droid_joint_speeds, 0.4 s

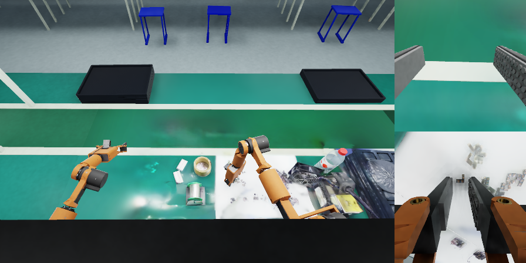R joints 123 -95 -105 -55 3 89 -27, 406 -168 18, -1 -1 -100, 67 -74 0, 18. L joints -81 -88 104 -100 16 44 -21, 563 395 126, 75 0 -66, 1 -100 1, 72. Torso joints 56. Base. Camera 59 0 925, 59 0 -81, 0 -100 0

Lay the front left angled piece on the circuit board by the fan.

[0.02, -0.01, 0.00, 0.06, 0.00, -0.04, 0.02, 0.73, 0.00, 0.00, 0.00, 0.00, 0.00, 0.00, 0.00, 0.00, 0.000, 0.000, 0.000, 0.000]
